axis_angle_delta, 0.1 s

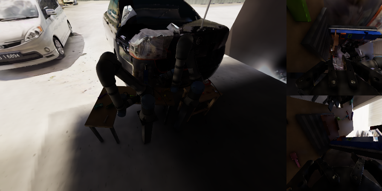R 404 12 645, 48 60 -64, 46 45 76, 87. L 292 190 584, 37 -93 -6, 9 -3 100, 35. Camera -509 482 1448, 66 -24 -71, -35 -94 0

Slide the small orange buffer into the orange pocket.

right position: 0.0 0.0 0.0; rotation: -0.72 -0.42 -0.55 0.1; gripper: 8.7
left position: -0.5 0.9 0.1; rotation: 0.64 -0.69 -0.33 0.2; gripper: 3.5
